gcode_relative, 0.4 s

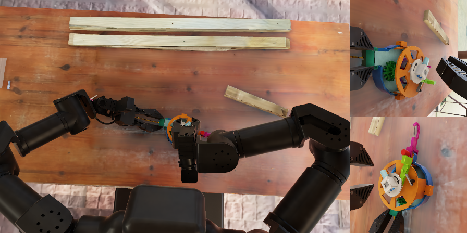R 350 -49 141, 51 -4 -86, -8 99 -10, 33. L 366 56 23, -3 -82 -57, -100 3 0, 30. Camera 141 -22 1122, 22 2 -97, 7 -100 0

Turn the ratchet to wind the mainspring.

T1 G91 G1 X-3.5 Y2.7 Z5.5 A-8.1 B-6.3 C35.1 S33.5
T2 G91 G1 X0.0 Y0.0 Z0.0 A0.0 B0.0 C0.0 S0.0
